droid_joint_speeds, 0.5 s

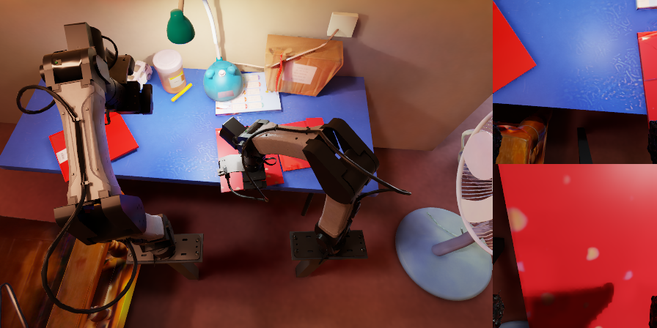R joints 46 98 58 -44 4 -52, 221 -20 35, 11 1 -99, 99 12 11, 93. L joints 12 78 98 -85 7 10, 274 271 309, 43 -2 -90, -1 -100 2, 94. Camera -197 2 884, 47 -1 -88, -2 -100 0

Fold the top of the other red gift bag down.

[0.00, 0.06, -0.11, 0.13, -0.01, 0.01, 0.00, 0.00, 0.00, 0.00, 0.00, 0.00, 0.00, 0.00]
